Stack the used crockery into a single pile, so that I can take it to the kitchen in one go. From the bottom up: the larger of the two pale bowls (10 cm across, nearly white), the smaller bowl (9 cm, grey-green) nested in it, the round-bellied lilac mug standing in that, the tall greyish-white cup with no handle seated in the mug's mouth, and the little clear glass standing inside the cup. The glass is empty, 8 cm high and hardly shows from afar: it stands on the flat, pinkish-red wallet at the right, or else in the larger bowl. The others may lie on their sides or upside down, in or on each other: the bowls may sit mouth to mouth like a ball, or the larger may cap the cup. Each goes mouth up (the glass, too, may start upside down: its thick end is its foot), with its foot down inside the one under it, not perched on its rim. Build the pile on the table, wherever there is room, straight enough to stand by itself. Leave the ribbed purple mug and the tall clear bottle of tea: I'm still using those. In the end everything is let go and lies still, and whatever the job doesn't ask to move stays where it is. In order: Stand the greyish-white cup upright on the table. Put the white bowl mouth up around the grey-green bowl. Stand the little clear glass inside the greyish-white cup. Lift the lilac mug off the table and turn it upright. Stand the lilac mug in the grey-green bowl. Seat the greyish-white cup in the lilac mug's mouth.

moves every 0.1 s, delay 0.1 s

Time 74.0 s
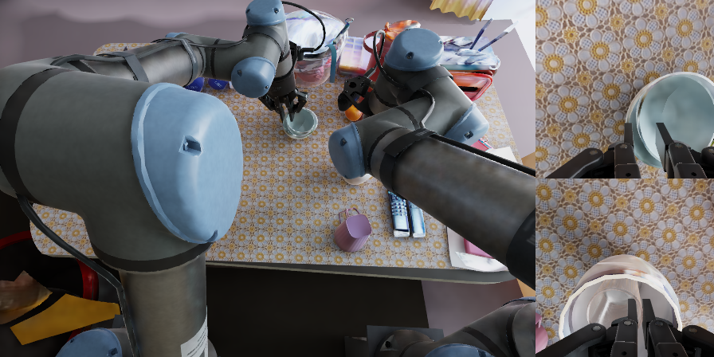C565 R559665346502600503567496574006 L512677381517598494595482474022

R500501500500500499505 L494460503499498501513
R501500500500500500494 L492445504498496502513
R500494499 L475452518496491505517
R500488499 L460470529495488507506
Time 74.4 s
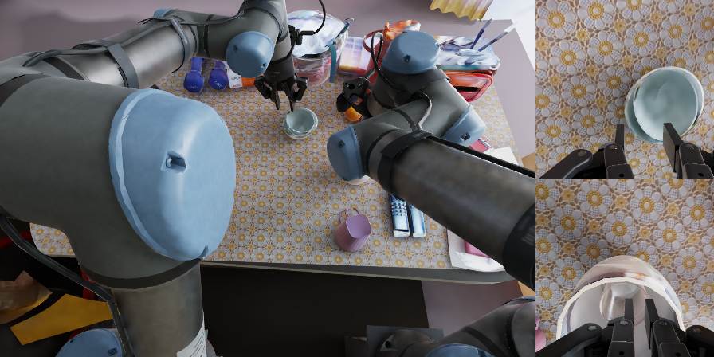C565 R559665346503600503567496574011 L510663382515598492596483478035

R499473499 L444490541494486509505
R499462499 L439497542494487509500
R498459499 L434502539494487509500
R499463499 L432501533494487508500
